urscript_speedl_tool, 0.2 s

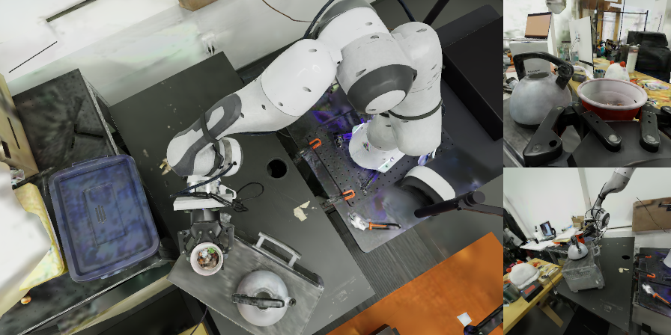R -105 891 -20, 8 9 -99, -100 0 -8, 68. Camera 1187, 0 97 26, 100 0 0

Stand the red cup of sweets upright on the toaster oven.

speedl(in_tool([-0.027, 0.002, 0.007, 0.00, 0.00, 0.00]), a=5)
rq_move(58)
